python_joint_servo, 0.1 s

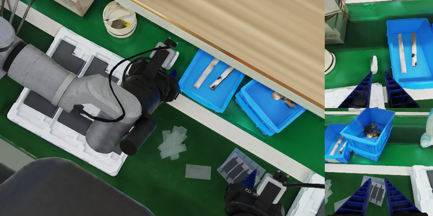R joints -21 -81 72 -148 21 68 8, 299 -245 138, 77 5 -64, 6 -100 -1, 30. L joints -57 38 -82 -111 4 81 -7, 422 62 87, 73 -4 -68, -5 -100 0, 28. Camera 177 -64 1038, 15 9 -98, 51 -86 0
right.servo_j([-0.369, -1.412, 1.254, -2.575, 0.372, 1.189, 0.138])
right.gripper.move(0.030)
left.servo_j([-0.992, 0.660, -1.425, -1.942, 0.077, 1.418, -0.127])
left.gripper.move(0.028)

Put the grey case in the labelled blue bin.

left.servo_j([-0.903, 0.664, -1.423, -1.884, -0.027, 1.339, -0.119])
